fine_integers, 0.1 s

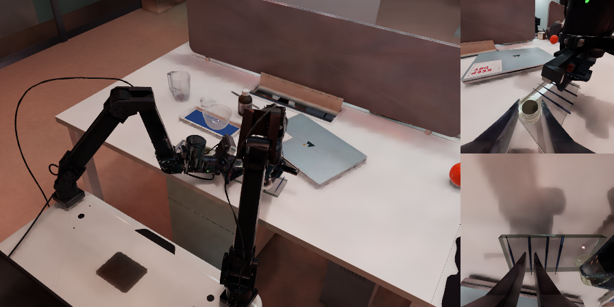R 385 -167 22, 1 1 -100, -8 100 1, 13. L 391 -74 36, 69 -69 -21, -71 -71 0, 35. Camera -508 -617 940, 65 43 -63, 56 -83 0
38482,-16693,2232,-1227,31267,109,1322,39141,-7395,3551,19686,-8119,15883,3472

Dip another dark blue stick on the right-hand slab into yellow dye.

38247,-16939,3325,-1065,31373,29,1357,39134,-7390,3559,19679,-8123,15892,2603
